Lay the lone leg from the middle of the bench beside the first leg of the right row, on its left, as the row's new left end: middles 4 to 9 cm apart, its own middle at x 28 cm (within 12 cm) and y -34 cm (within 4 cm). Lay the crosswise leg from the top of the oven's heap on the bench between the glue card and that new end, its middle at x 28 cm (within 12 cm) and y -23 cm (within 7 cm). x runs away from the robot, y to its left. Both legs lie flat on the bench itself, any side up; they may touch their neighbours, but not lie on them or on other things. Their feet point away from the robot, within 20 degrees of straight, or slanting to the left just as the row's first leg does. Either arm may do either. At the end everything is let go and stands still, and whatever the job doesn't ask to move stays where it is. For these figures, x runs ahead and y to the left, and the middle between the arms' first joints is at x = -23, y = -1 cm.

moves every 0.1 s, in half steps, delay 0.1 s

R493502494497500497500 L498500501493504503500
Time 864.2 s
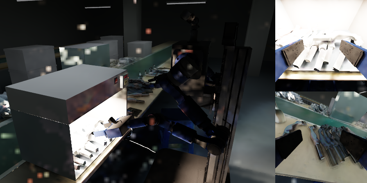C520 R521630655414536536527472592087e656616615 L448634471415539535539502592086e579616412

R485504484493500494500 L498504505487510505500
R479504480493500492500 L498504505483514507494
R477504479490500491500 L498504505480516508494
R483500485493500494500 L498504505485510506500
R483500485494500496494 L497502503483510505495
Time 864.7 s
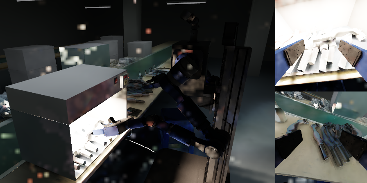C520 R517631653416543535526475593087e648621613 L447634471416539538547518587081e574615406

R479504480491500493494e451524479 L495504504477516507495e463492452
R484502483493500494500e459518480 L498504505485512506500e471490460
R484502483493500494500 L498504505483512507495
R480504482491500493500 L498504505478516509500
R483502485493500494500 L497504503485512506500
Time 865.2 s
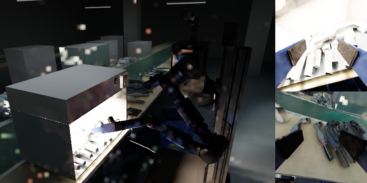C520 R512632649420551532525480595082e637625610 L446635472418540541555537575074e567613397

R482502483493500494495 L497504503483512505500
R479504480491500493495 L497504503477514507500
R483502485494500496500 L497504503483512507500
R485504484496500495500e462506481 L497504503483512507492
R481506480493500492500 L497506503480514508492
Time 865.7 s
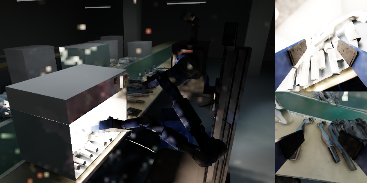C520 R508633645423557530525484596078e625628607 L445635473420541543560553561068e559610389

R485504484493500494500 L500504504485512506500
R487504484494500496495 L499504503483512505495e462482470
R483508479493500494495 L497506503477514507495e452478466
R487506484496500495500 L497504503483512507500
R487506484494500496500 L497504503483512507495
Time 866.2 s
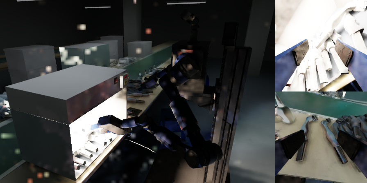C520 R504635641427563527525489596074e615629603 L444635473422544545561566543062e550606382

R485510478493500494500 L497506503478514509500
R489506483496500495500 L496504501483512507500
R489508483496498495495 L496504501484512504500
R485512480494498496495 L497504503479514506500
R489508483495500498500 L499504503483512507500
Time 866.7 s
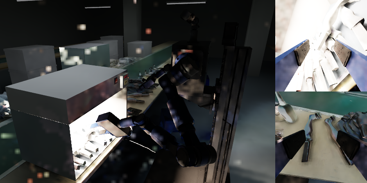C520 R501638636430568523525493597070e608629600 L442635474424546546560577521058e540600377

R491508482496500495500 L499506503483512507492
R490510480496500495500 L497506503481512506492
R489508483497500497500 L496506501483510505500
R491510484497500497500 L498504501485510506495
R492508486497500497500 L498504501485510506495e464472486
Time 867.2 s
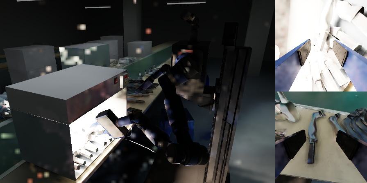C520 R498640633433571521525495597069e604628598 L441636474426548546556583504048e532596374

R492508486497500497500 L498504501484510504500e461472488
R492508486497500497500 L498504501486510503500
R496504491 L500504500494504502500
R497502493499500498494 L500504500494504502500
R496504491497500499494 L500506500490506502500
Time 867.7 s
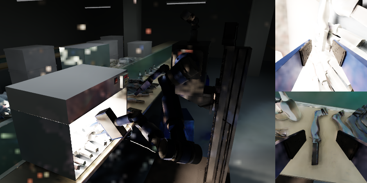C520 R497642630435573520526497597066e602628596 L441636474427550546552585492047e526591372

R494504490e497500508 L501506502490506502500
R494506491499498498500 L501504502493506503500
R496504491 L500504500493504503500
R496504491499500498500 L500504500492504501500e477484496
R497504493 L500504500494504500500e479482496
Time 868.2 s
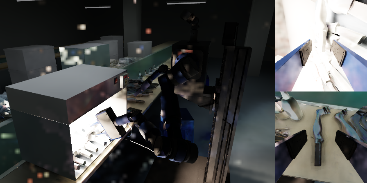C520 R496643628436575518525498597064e600628596 L440636475428551546549585482047e522589371

R497502493497500499500 L500504500496504501494
R495504493 L500504500496504501494
R494504491497500499500 L500504500494502500500
R496504491 L500504500494502500500
R496504491499500498500 L500504500496504501500
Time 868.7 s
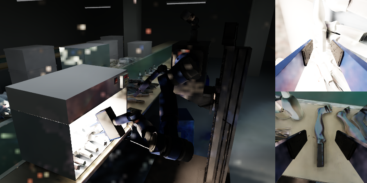C520 R495644627437576517526500597064e599627595 L440636475428552546547585477042e518586371

R496504491 L502506499496504501500
R497502493497498499500 L502506499496502500500
R499502496 L502504499e487490499
hold
L501504497
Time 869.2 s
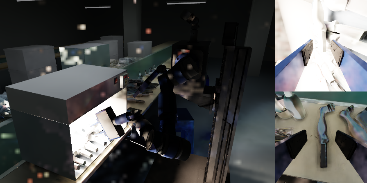C520 R494645625438577515525501597064e597627595 L440636475428553546546585474042e515584371

L501504497
hold
R492508501 L493506499496496495500
R485518506502502499500 L484508498493492492500
R487514505 L484502498494492496500
R487514505 L482502499493490494500
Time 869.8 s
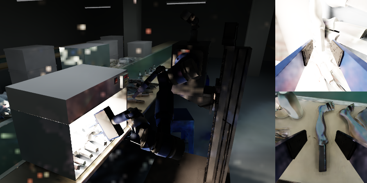C520 R492648626439577517526500597064e597627595 L438638474428557540550582473042e510585374

R483518507 L477508496490488491500
R485516506 L478504498493490492500
R485516506 L480504497494490491500
R484520504500502500500 L477506496492490490500
R486516503 L482504499493492494500
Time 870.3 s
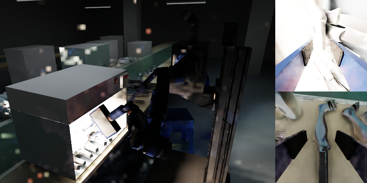C520 R488653627439577517526500596064e596627596 L433641473431566528560575472041e503589380

R489512504 L486504502496496495500
R488512503 L486508503497498493500e477492512
R490514502 L488506503500498494500
R490514502 L490504502500498496500
R494508500500500500460 L494504500499498498460
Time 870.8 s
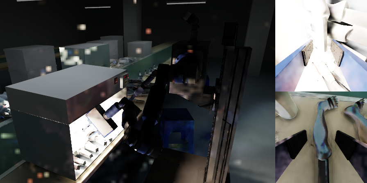C520 R485656628439577517527500596052e595627596 L429642474434571525565571472033e498590384

R498500501500500500460 L497500499500498500460
R500498500500500500460 L499500498498500501477
R500500500500500500463 L499500496498500501478
R500500500500500500463 L499500498500500500478
R500500500500500500463
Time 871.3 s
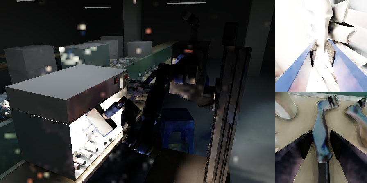C520 R484657628439577517527500596038e594627597 L429642474434571525565571473023e500589383

R500484506500496500490 L505490496507504508490
R503470514500492500490 L511480496515508516490
R505468522501488502490 L519482493518508519490
R506472526501486502490 L520482492522508521490
R506474530500486500490 L522484491520510522490
R506476530500484500490 L523486493519510520490e580500468
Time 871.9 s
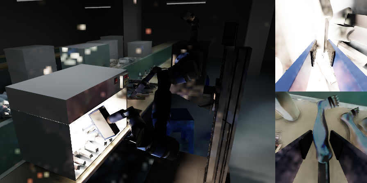C520 R486650633437577509515500599038e592627605 L433636473424551541548586481022e511586374

R502486516500490500490 L516496496510504509490e543500485
R500496504 L507504497
hold
hold
hold
hold
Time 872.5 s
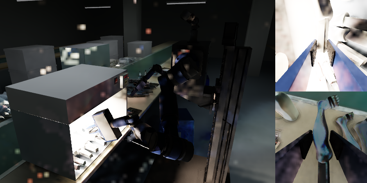C520 R486648636437577507512500599038e591627611 L435636472423546545544589484022e519585371

hold
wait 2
R502508510500496500490 L504500499501502497490
R503514518500490500490 L508500499501504497490
R503512518500490500490 L508502499501504497490
R501514519500490500490 L510502498502506495490
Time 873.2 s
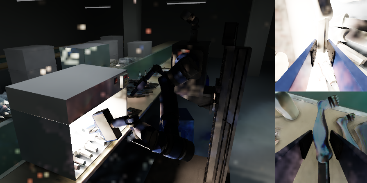C520 R486650638437577503505501600038e593627614 L435635472425546547544588484022e519583369

R503516523500488500490 L516502498501508493490
R503516525500488500490 L518504497501508493490
R502510514500494500490 L512504497500506496490
R501514508500496500490 L516504498501508493490
R501522508 L525502497503512490490
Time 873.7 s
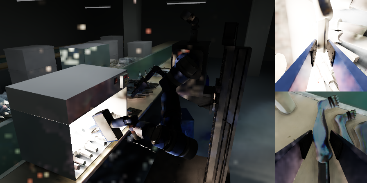C520 R486653642436577498497500600038e595627620 L439635472431549553548586483022e521577367

R502516506500498500490 L518504497501508493490
R501512502 L514506497501506493490
R501514502 L516502496501508493490
R500510500500500500514 L520504496501510493490
R500504500500500500513 L520504496501510493490
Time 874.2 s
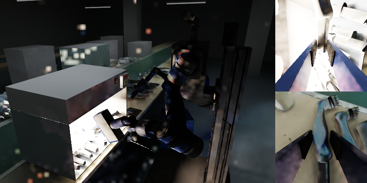C520 R486657644436577497496500600047e596628620 L444635471440553560552583479022e524571364

R500500500500500500507 L521504498501508491490
L521504498501508491490
R504490500 L517504500501506493490
R511480500 L513504501502504495490
R512474502 L512502502
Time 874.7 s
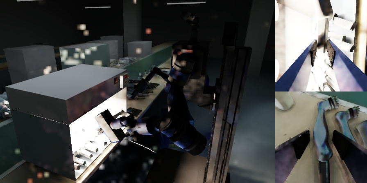C520 R488654643436577497496500600051e596627621 L448636471447555564556580477022e525567363

R512476502 L509502501499504496490
R510478498 L509500501e491482499
R510476494499504498500 L512504502500502496490
R510476492 L512504502500504496490
R508478493499504498500 L510502503
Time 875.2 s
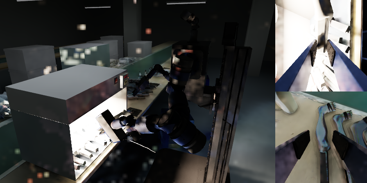C520 R491648642437577498497501600051e595627621 L450636471450557565558578476022e524564363

R503484486497508497500 L515502505500502496490
R497488477496510495500 L517500506500504494490
R497488475498510494500 L518504508499504492490
R497488477498510494500 L520506507499504492490
R497490475496512495500 L520504507500504494490
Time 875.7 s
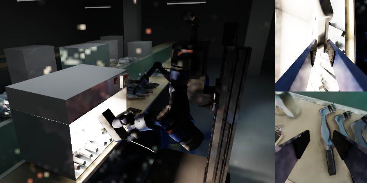C520 R491645637440580502509504600051e590626616 L455636473456560566561575473022e522561363

R496490474497512497500 L518504508500502494490
R498490473496512495500 L516502508500502494490
R497490475496512495500 L516502508500502494490
R497488475499510496500 L517502510498502494490
R498490475498512494500 L517502510498502494490
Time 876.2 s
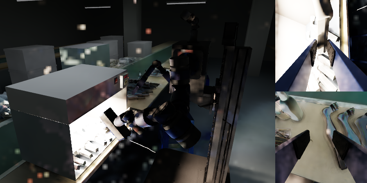C520 R490642630445583506520506598051e584625609 L459636475460563567564571471022e520559364

R497490475496512495500 L519504510500502494490
R497490475496510495500 L517502510498502494490
R497490475496512495500 L515502511
R497488475496512495500 L515502511499500496490
R498490473498512494500 L513502512499500496490
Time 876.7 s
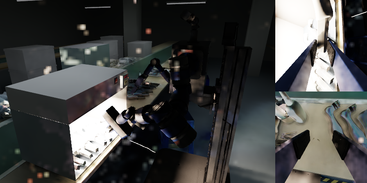C520 R489639624449585509530508595051e579622603 L463637478463565566567568470022e518559364

R497490475498512494500 L513502512498500494490
R497490475496510495500 L513500512
R497490475497510497500 L515500511498500494490
R498490475496512495500 L515502511
R498490475498512494500 L513502512499500496490
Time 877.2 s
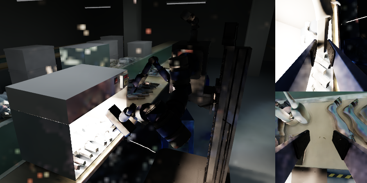C520 R489637618454588512541510591051e573619597 L467637481466568565570565469022e514560366

R497488475498512494500 L513500512499500496490
R497490475496512495500 L512500513498500494490
R496490474496510495500 L512500514
R498490475496510495500 L514500514499500496490
R497488475497512497500 L513502512499500496490
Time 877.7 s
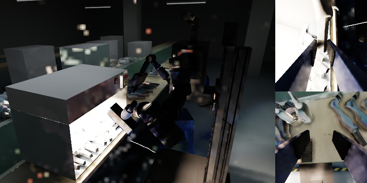C520 R488634611460590513551510585051e568614591 L470637484469571564572561468022e510561368

R496490474498512494500 L512502513499498496490
R498490473498512494500 L514500514498498494490
R498488475496512495500 L514500514
R497490475496510495504 L512500513499498496490
R497490475496510495500 L512502513497498497490
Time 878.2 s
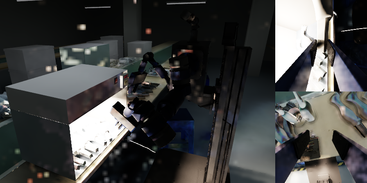C520 R487631603466593515562510578053e563608585 L474638488470573561576557468022e505562371

R498488475498512494500 L512502514497498497490
R498488475499512496500 L512500514499500496490e486518512
R497490475497512497500 L512500514498498494490e490520513
R497490475496512495500 L518506512497496493490
R498488473496510495500 L514504514498498494490
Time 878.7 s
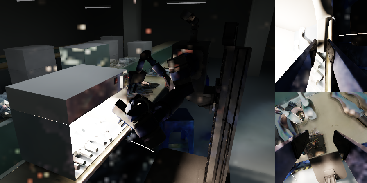C520 R486629597471595516570510570054e560603580 L477638491472576559579553469022e500565374

R498490473496510495500 L512502514499498496490
R497490475498512494500 L510500515499496496490
R498490475498512494500 L509500518499496496490
R498488475496512495500 L511502517499496496490
R497488475496512495500 L510500515499496496490
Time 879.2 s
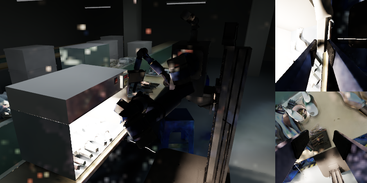C520 R486626590478596515578508562054e557597575 L479638495473578557582550472022e494568380

R497490475496510495500 L510500515498496494490
R498490475496510495500 L510502515498496494490
R498488473498512494500 L509500516499494496490e483524526
R496488474498512494500 L509500516499494496490e483526528
R497490475496510495500 L510504515498494494490
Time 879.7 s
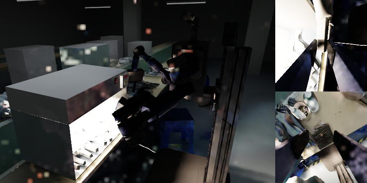C520 R485623582485598514585506552054e553589570 L482638500473580554586545476022e488572388

R498490475496512495500 L509502516498494494490
R498488475496512495500 L507500519499494496490
R498488475496510495500 L507500519499492496490
R498490475498512494500 L509500516497492497490
R496490474498512494500 L507500517497494497490e485524536
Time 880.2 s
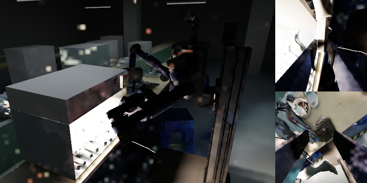C520 R485620575492599512591503542054e551581567 L484639504473582550589541482022e482577397

R496488474497510497500 L507502519499494496490e490526534
R498488475497510497500 L510504515498492494490
R498490475496512495500e485478506 L509500516498492494490
R498490475498512494500e484476509 L507500519499492496490
R497490477498512494500 L507500519499494496490
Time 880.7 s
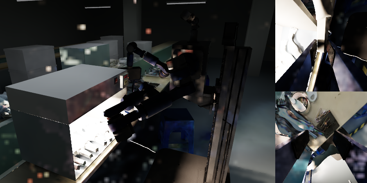C520 R484617569497599510595500531054e548574566 L487639509473584546593536488022e478581407

R497490475496510495500 L507500517499494496490
R500492474496512495505 L507502517499492496490e495522536
R504494473496514495505 L507502519498492494490e496522538
R506496472495512493500 L509502518498492494490
R505496474497512493500e489482509 L509500516499494496490
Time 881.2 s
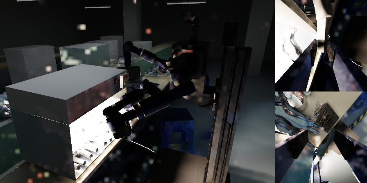C520 R484616562503600506598496520058e546568566 L488639513473586543595532495022e476584416

R508500477498514494500e491492510 L509500516499494496490
R511504478496514495500 L507500517499492496490
R513506478496512495500 L507500517499494496490
R513506478496512495500 L506500515499494496490
R507504486499508496500 L504500509
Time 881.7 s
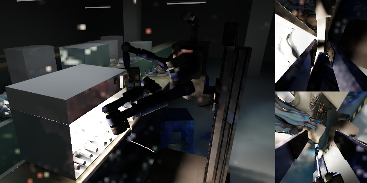C520 R487617556508600502599492508058e545566566 L490640517474588540596528501022e474585424

R506502489499506496500 L503500507499498498490e506514515
R509504485497508497500e497504508 L503500507499496498490e506516515
R509504485497508497500e497508510 L505502507499496496490
R508504488499508496500 L503502507
R508504488499508496500 L503500507
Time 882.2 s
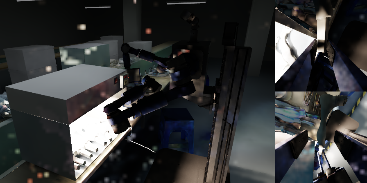C520 R489618552511599500599489501058e545565566 L491640518475589539597526503022e474587429

R506504489499506496500 L502500506497498499490
R507496484 L504494511
R507488480 L507486519
R507484480e499496503 L509484522
R506484478e497494503 L509484522e499502530
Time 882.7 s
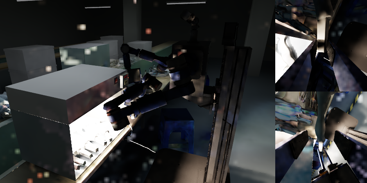C520 R491616547513599498599487498058e545564565 L492638522475589537597525504022e473587434

R502492488 L504490511e502504516
L501498504
hold
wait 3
R502510506501498502500
R504522511
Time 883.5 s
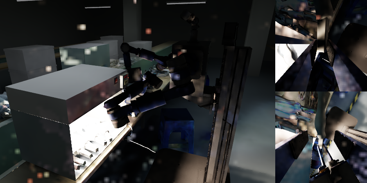C520 R491616546512599499599488499058e545564566 L493636524475589537597526504022e473586438

R504526511501498504500
R503520507
R503520507499498503500
R503524507e503534514
R505528507501498502500e504532516
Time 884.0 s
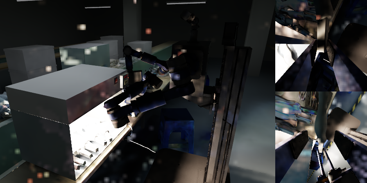C520 R492623549509600499600491501058e548572566 L493636524475589537597526504022e473587438

R503524507
R501524504 Le506510498
R503528501 Le507512497
R503528501
R503518501
